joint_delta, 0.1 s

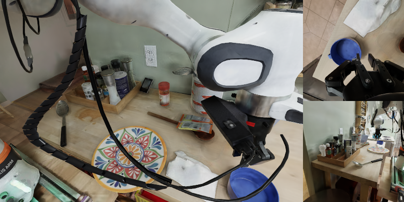R joints -41 40 -24 -90 15 128 -14, 335 -618 90, -6 -5 -100, 83 55 -8, 30. Camera 22 -546 469, 69 43 -58, 48 -87 -8

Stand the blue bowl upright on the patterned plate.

R479521512538512480480501
